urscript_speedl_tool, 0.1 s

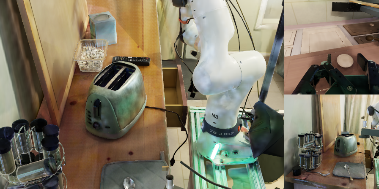R 242 1041 1392, -35 91 -21, 1 -22 -98, 62. Camera 874, 0 60 80, 100 0 0

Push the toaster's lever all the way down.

speedl(in_tool([-0.105, 0.059, -0.253, 0.09, 0.22, 0.22]), a=5)
rq_move(75)
